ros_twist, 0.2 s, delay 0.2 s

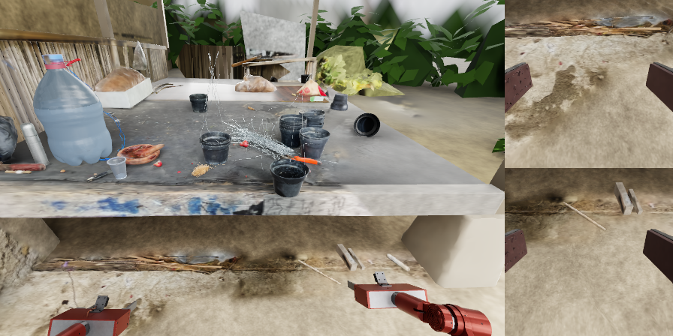R 602 -384 -170, 73 4 -68, 4 -100 -1, 94. L 551 410 -214, 75 2 -66, 1 -100 -2, 94. Base. Head 0 28. Camera 100 1 540, 87 -1 -49, 0 -100 2

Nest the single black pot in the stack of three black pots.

right_twist: {linear: {x: 0.000, y: 0.000, z: 0.069}, angular: {x: 0.00, y: 0.00, z: 0.00}}
right_gripper: {position: 0.093}
left_twist: {linear: {x: 0.000, y: 0.000, z: 0.069}, angular: {x: 0.00, y: 0.00, z: 0.00}}
left_gripper: {position: 0.094}
cmd_vel: {linear: {x: 0.000, y: 0.000}, angular: {z: 0.00}}
head: {pan: 0.00, tilt: 0.00}
